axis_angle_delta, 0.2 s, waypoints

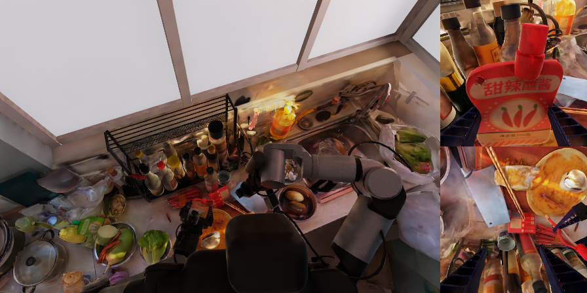R 313 -54 286, -2 12 -99, -51 85 12, 69. L 316 137 152, 92 -32 -22, -35 -93 -9, 79. Camera 40 55 1202, 46 -1 -89, -5 -100 -2

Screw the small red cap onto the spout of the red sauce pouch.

right position: -0.1 -2.1 -0.1; rotation: -0.93 0.33 0.13 1.0; gripper: 7.0
left position: 0.0 0.0 0.0; rotation: -0.19 -0.07 -0.98 0.1; gripper: 4.0
